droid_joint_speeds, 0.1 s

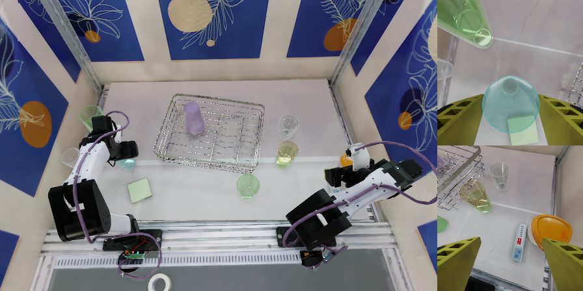R joints -64 60 51 -69 -44 -73, 184 -417 171, 68 18 -71, 24 -97 -1, 93. L joints 12 78 51 -38 1 1, 303 367 98, 41 8 -91, 20 -98 0, 75. Camera -191 -7 950, 52 0 -85, -2 -100 -1

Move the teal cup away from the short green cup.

[0.17, -0.24, 0.02, -0.21, 0.25, 0.23, 0.43, 0.03, -0.01, 0.15, -0.22, 0.07, 0.10, 0.00]
